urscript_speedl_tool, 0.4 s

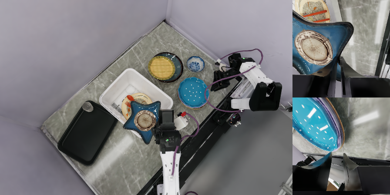R 421 1040 392, -53 84 -9, 83 54 14, 26. L 51 856 108, 3 95 30, 55 23 -80, 8. Camera 1119, 0 95 30, 100 0 0

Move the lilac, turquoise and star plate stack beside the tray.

speedl(in_tool([0.002, 0.000, -0.001, 0.00, 0.01, 0.00]), a=5) # right
rq_move(178) # right
speedl(in_tool([-0.262, -0.005, -0.021, 0.07, -0.12, -0.41]), a=5) # left
rq_move(255) # left
